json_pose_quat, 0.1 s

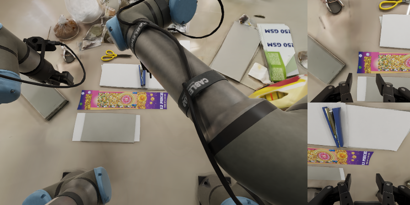R 489 -53 143, -51 -4 -86, 8 -100 0, 59. L 435 337 164, 0 0 -100, 0 -100 0, 56. Camera 216 -56 709, 26 3 -97, 2 -100 -3
{"right": {"position": [0.489, -0.053, 0.143], "rotation": [0.012, 0.964, 0.038, -0.263], "gripper": 0.059}, "left": {"position": [0.435, 0.337, 0.164], "rotation": [0.001, 1.000, -0.002, 0.000], "gripper": 0.056}}

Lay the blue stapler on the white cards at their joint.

{"right": {"position": [0.483, -0.062, 0.149], "rotation": [0.012, 0.964, 0.038, -0.262]}, "left": {"rotation": [0.001, 1.000, -0.002, 0.001], "gripper": 0.055}}
